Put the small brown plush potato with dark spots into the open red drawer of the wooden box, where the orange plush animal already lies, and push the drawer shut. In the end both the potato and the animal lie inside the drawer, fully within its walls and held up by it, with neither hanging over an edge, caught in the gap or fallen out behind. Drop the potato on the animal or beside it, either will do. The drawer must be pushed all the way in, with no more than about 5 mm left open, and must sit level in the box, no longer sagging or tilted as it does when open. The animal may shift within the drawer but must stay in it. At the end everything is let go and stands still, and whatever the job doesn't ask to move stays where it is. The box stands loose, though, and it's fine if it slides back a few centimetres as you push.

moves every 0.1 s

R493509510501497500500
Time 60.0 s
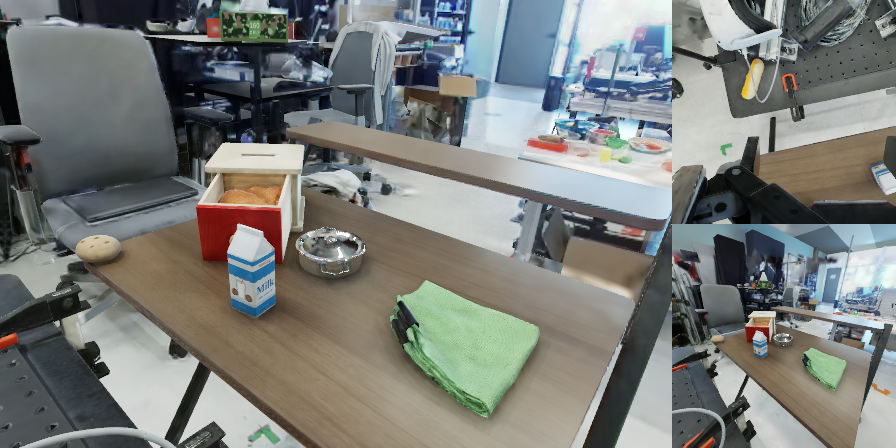C523 R472488321486594470443517581088e392397266

R485517520502495500500
R485518521503494500500
R481522526503493500500
R479524528504493500500
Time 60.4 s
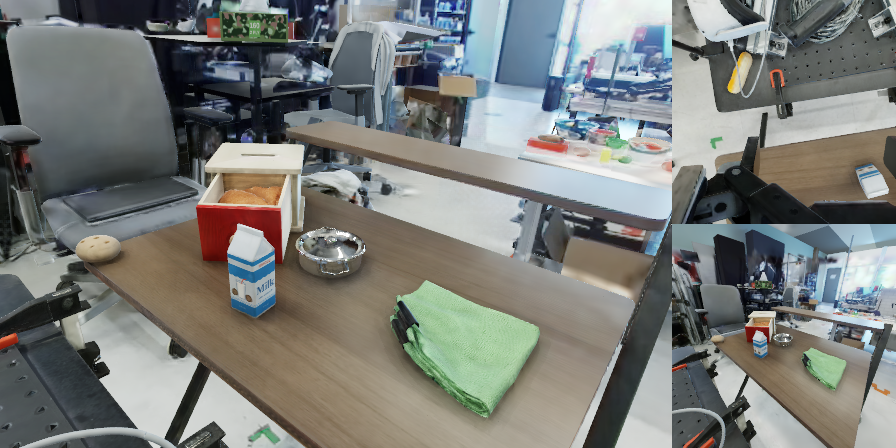C523 R467493327488595471438515577088e392397267

R477527532504492500500
R482521524503494500500
R482522524503494500500
R481523527504494500500
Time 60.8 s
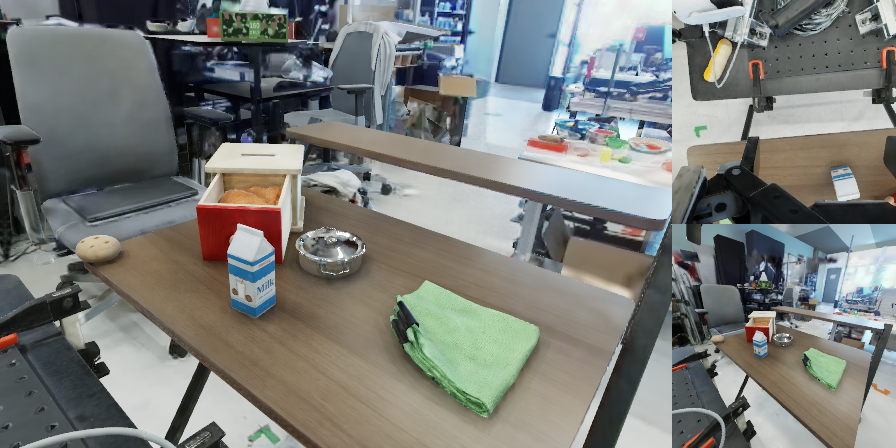C523 R462500335490596473433513573088e392397268

R478526531505493500500
R482521524504495500500
R481522525503495500500
R481523527504494500500
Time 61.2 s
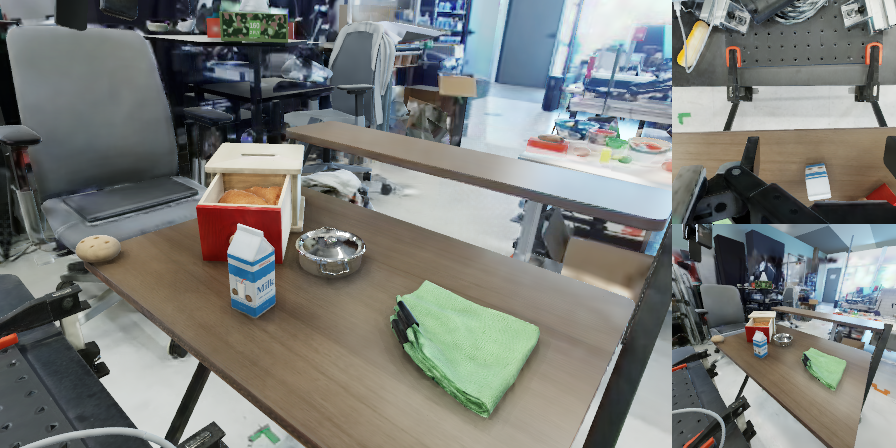C523 R456506342492597476428511568088e393397270

R478526532504493500500
R482521525503495500500
R481522525503495501500
R481524527504495501500
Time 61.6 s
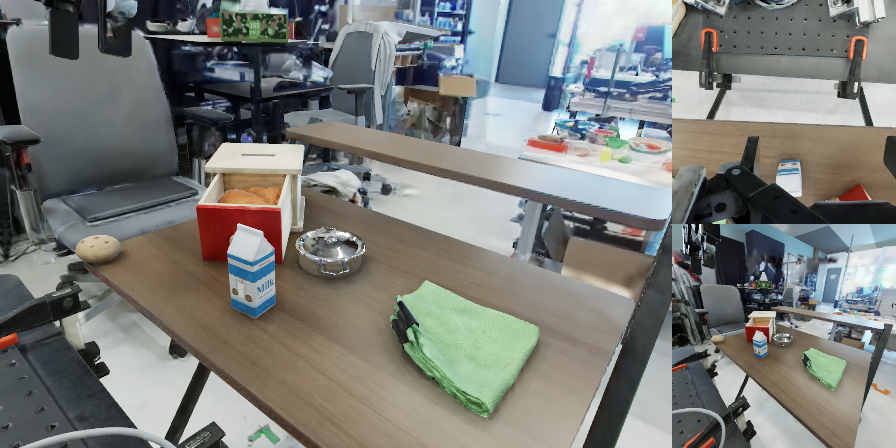C523 R450513350494597479423509563088e395397273

R478527532504493500500
R482521525503495500500
R480522526503494500500
R480523528503495501500
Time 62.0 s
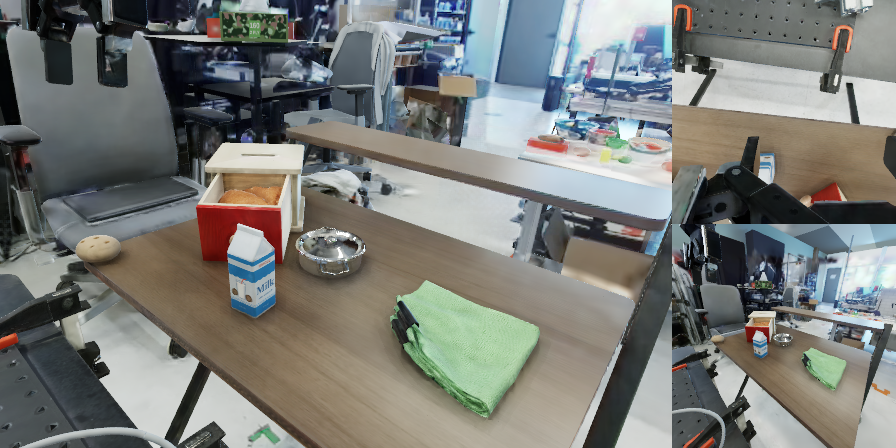C523 R445519357496598481418507557088e397397277

R477527532504494500500
R482522525503496501500
R481523526503495501500
R480524528503495501500
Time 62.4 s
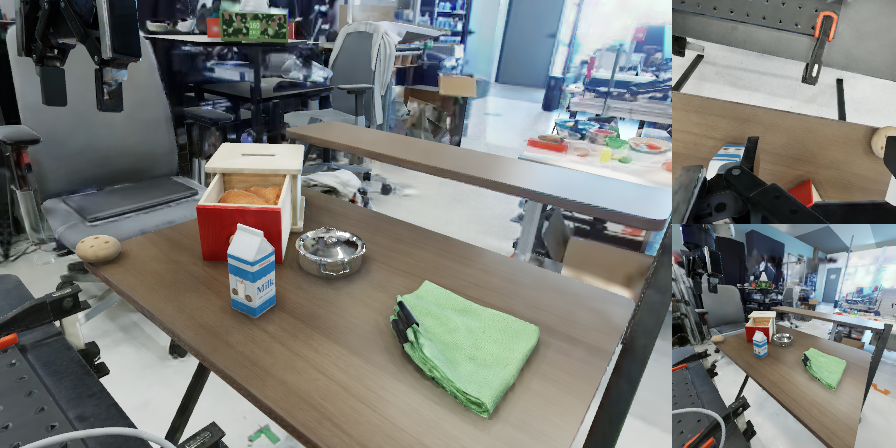C523 R439526364497599484415505552088e400398282

R477526533504494500500
R482521527503495500500
R481522528503495500500
R482523531503495500500
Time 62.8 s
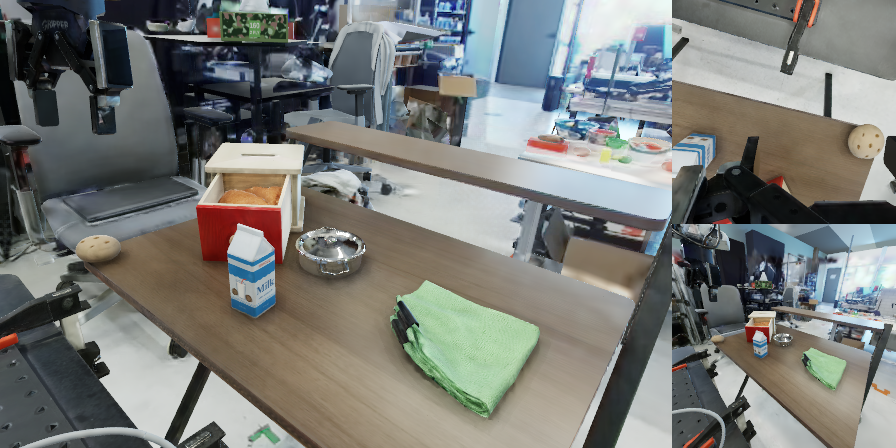C523 R433533372497599487411503546088e402399287

R480525535504493500500
R485520529503495499500
R485523530502495499500
R485524532502495499500
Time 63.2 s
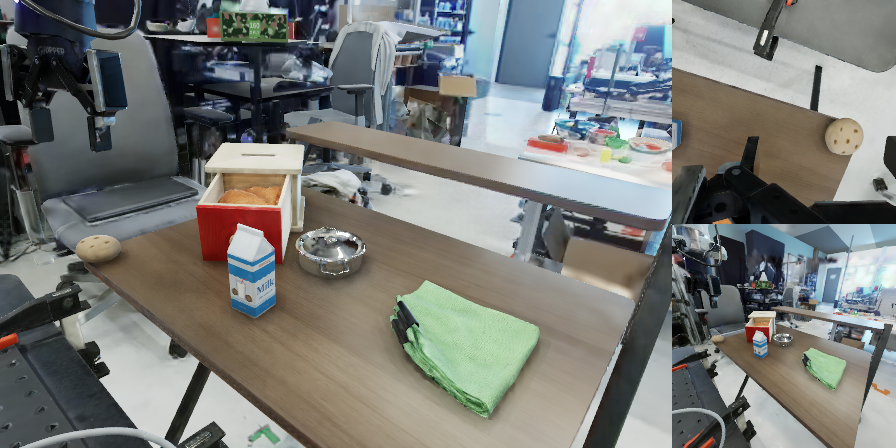C523 R427539379498600491408502540088e405401294

R482528536503494499500
R485522530502495499500
R485526529502495500500
R486529529503494500500
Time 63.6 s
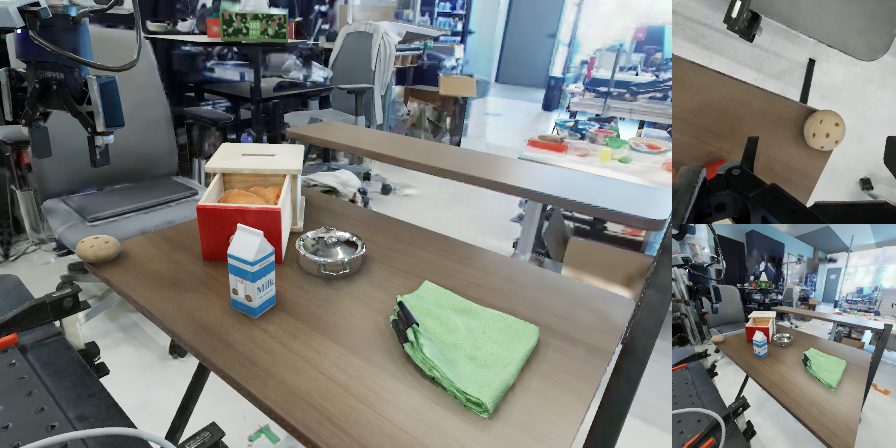C523 R422546386499600493406501533088e408405301

R485532531504494499500
R488528526503495499500
R490527522503495499500
R494525518502496500500
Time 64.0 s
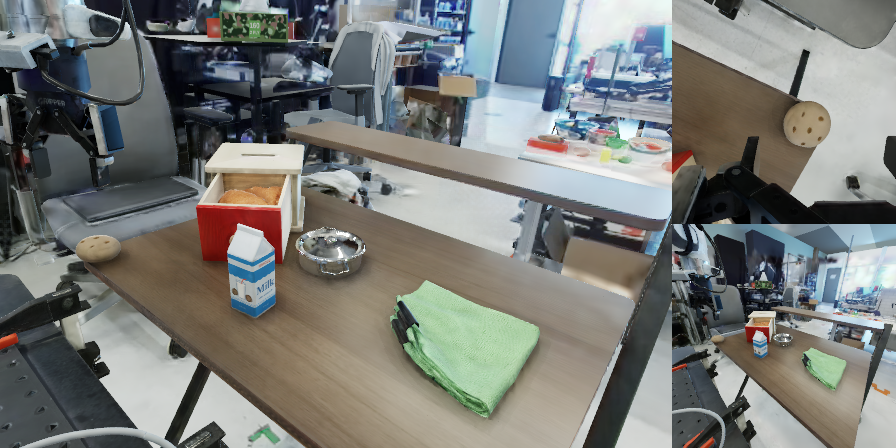C523 R418554391499600496404500527088e411409309

R497522516502496499500
R498520514502497499500
R499517513502497499500
R499514512
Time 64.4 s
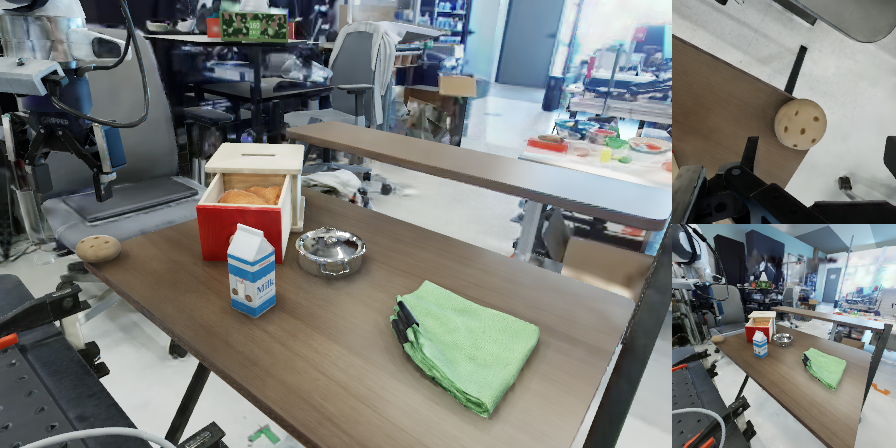C523 R417560394499600497403499523088e413412313

R500512511502499499500
R500511510502499499500
R500511510
R500510509502499499500
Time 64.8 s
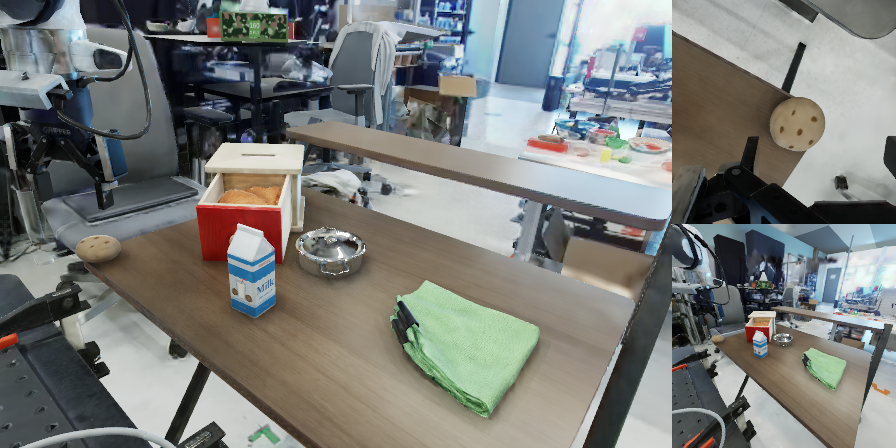C523 R416563395499600499402499521088e414413315

R500508509
R501505508
R502503507
R502501507
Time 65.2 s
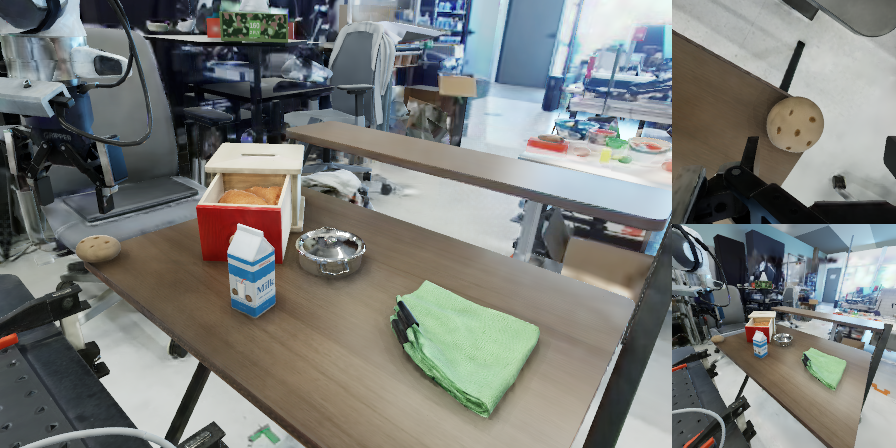C523 R416564395499600499402499520088e414414317

R502501506
R502501505
R501501503
hold
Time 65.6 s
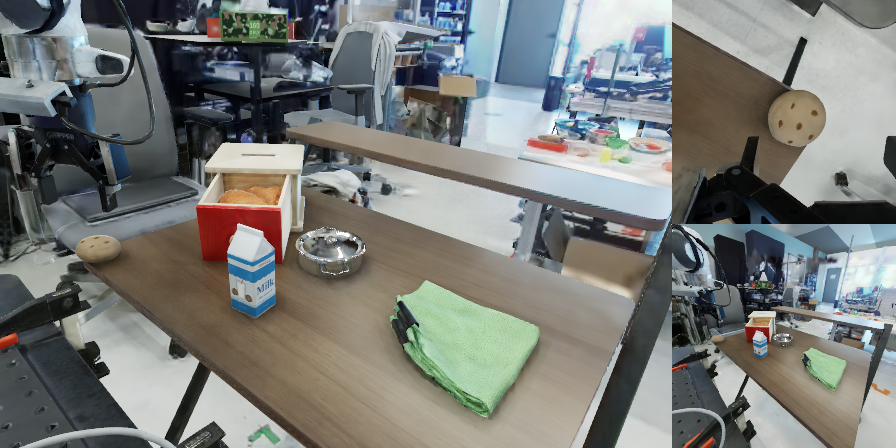C523 R416564397500600500402500521088e414415317

hold
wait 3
R505509499
R509518498
R509519497
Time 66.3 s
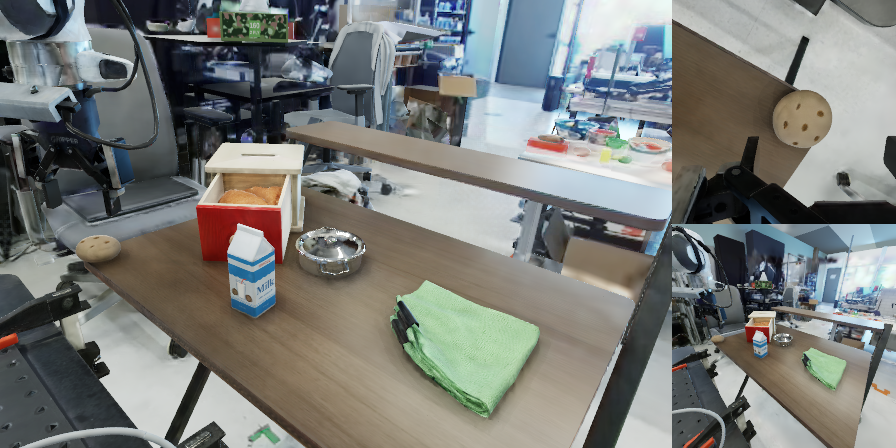C523 R418566396500600500402500521088e415416318

R507523498
R504522500
R502521501
R501515502
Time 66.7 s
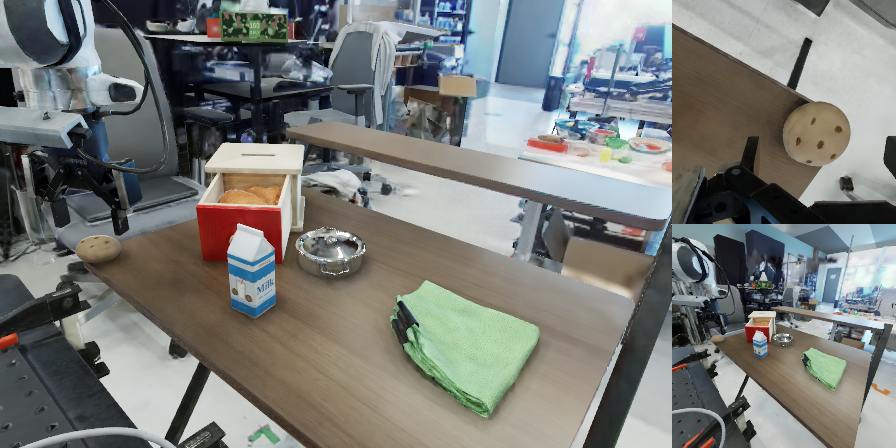C523 R419573396500600500402500521088e417419322

R500513502500500500493
R500510502500500500493
R500510502500500500495
R500510501
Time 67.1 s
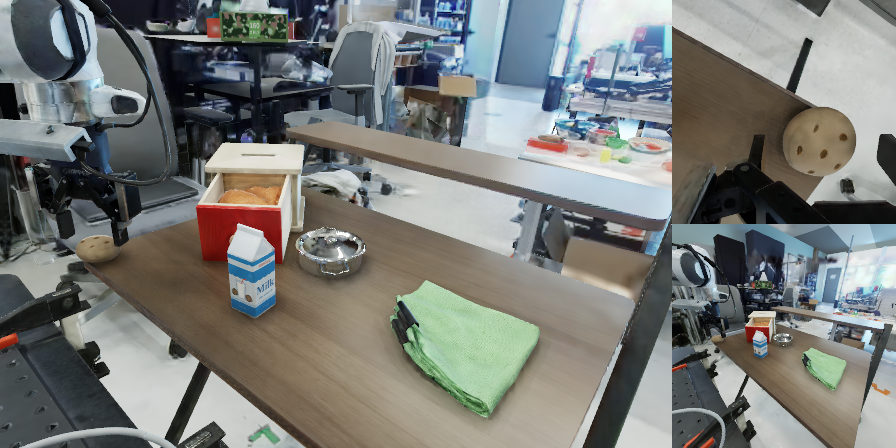C523 R419576396500600500402500521080e417422324

R500510501
R500510501
R500508501
R500505502500500500460
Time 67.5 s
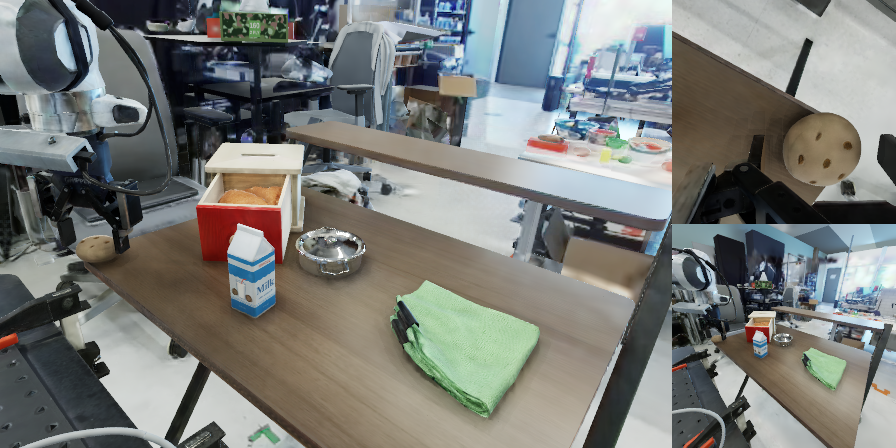C523 R419579396500600500402500520080e418423325

R501503502500500500460
R501501501500500500460
R501500501500500500460
R500500500500500500460
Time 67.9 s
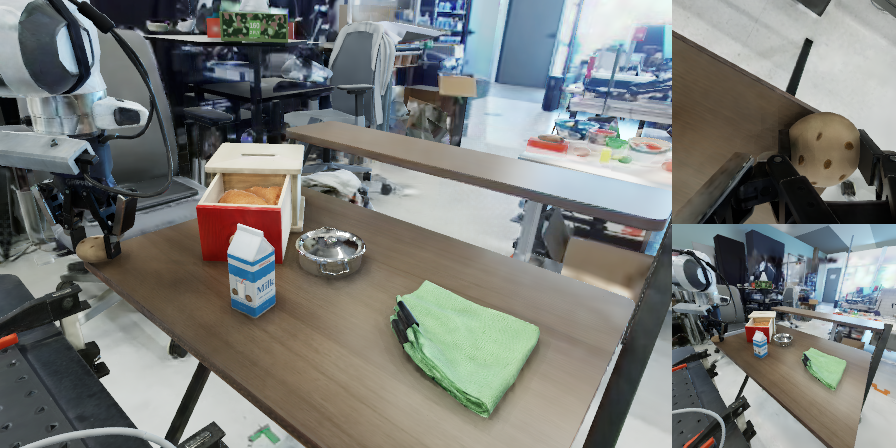C523 R419579396500600500402500521046e418424326

R500500500500500500460
R500500500500500500460
R500500500500500500460
R500500500500500500460
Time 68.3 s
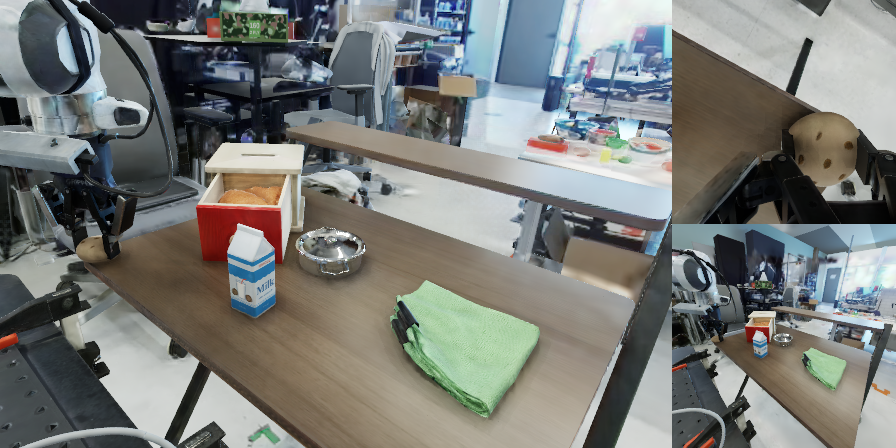C523 R419579396500600500402500520044e418423325

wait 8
R500482500500499500490
R500464500500498500490
R500441499500496500490
R500422495499495500490
R509413492498494500490
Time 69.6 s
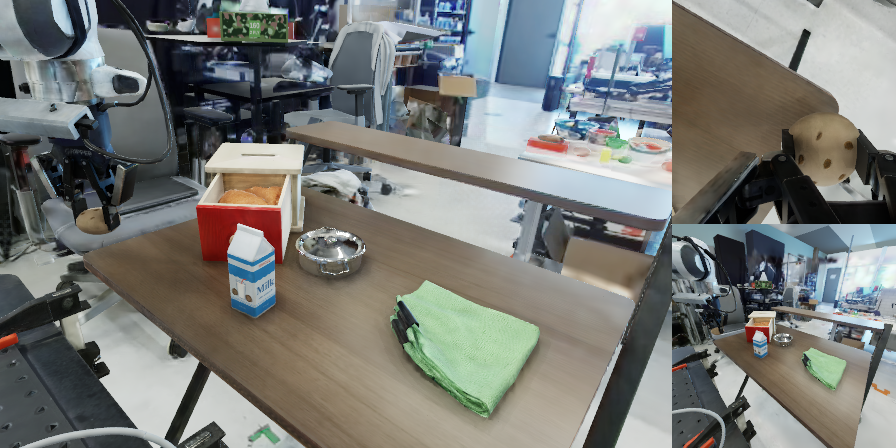C523 R419567400500600502402500519044e417418320

R517413488497493500490
R529433488497493500490
R536454489497493501490
R540472493497493501490
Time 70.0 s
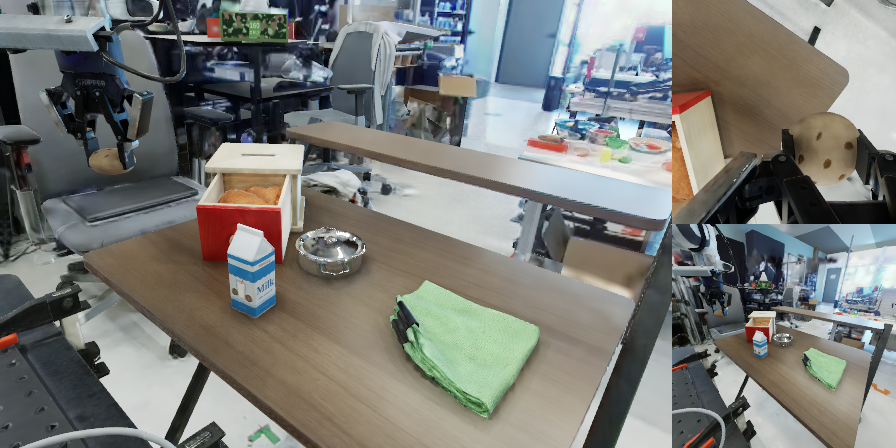C523 R429547401502600502401502515044e414409309

R527486494497494502490
R528493499498495503490
R531496502498495503490
R538498505498495503490
